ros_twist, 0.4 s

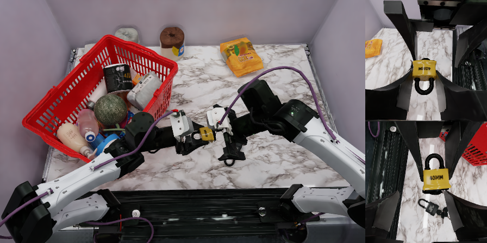R 162 -50 234, -4 77 -63, 98 14 12, 96. L 179 -9 246, 21 -98 -7, -98 -20 -9, 44. Camera -162 56 938, 49 -1 -87, -2 -100 0

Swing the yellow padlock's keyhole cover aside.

right_twist: {linear: {x: -0.001, y: 0.001, z: 0.000}, angular: {x: 0.00, y: 0.00, z: 0.01}}
right_gripper: {position: 0.096}
left_twist: {linear: {x: 0.002, y: 0.000, z: -0.001}, angular: {x: 0.00, y: 0.01, z: 0.00}}
left_gripper: {position: 0.000}
